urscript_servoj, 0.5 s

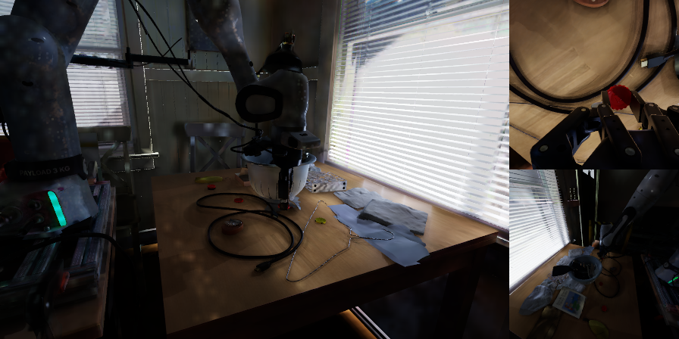R joints 8 30 -16 -128 20 156 14, 523 -90 79, -1 2 -100, 62 78 1, 31. Camera 154 -671 373, 41 87 -28, 90 -43 1
servoj([0.1323, 0.5203, -0.2739, -2.2421, 0.3542, 2.7191, 0.2492])
rq_move(165)

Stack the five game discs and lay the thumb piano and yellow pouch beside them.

servoj([0.4397, 0.2834, -0.2360, -2.6148, 0.2178, 2.8911, 0.3597])
rq_move(254)
